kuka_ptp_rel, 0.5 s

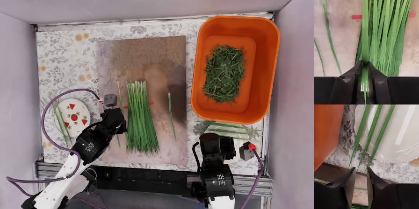R joints 15 86 70 -63 23 88, 297 -258 132, 28 -34 -90, -94 -29 -18, 21. L joints -31 102 88 -61 -11 -43, 321 126 128, 31 3 -95, 23 -97 5, 6. Camera 477 -119 872, -10 14 -99, 9 -98 -15

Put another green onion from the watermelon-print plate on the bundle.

R: PTP_REL {A1 -6.05, A2 2.42, A3 -11.49, A4 12.22, A5 0.71, A6 3.43}
R: GRIP(21.8)
L: PTP_REL {A1 -2.99, A2 3.49, A3 -2.49, A4 5.46, A5 -2.63, A6 -1.87}
L: GRIP(5.0)
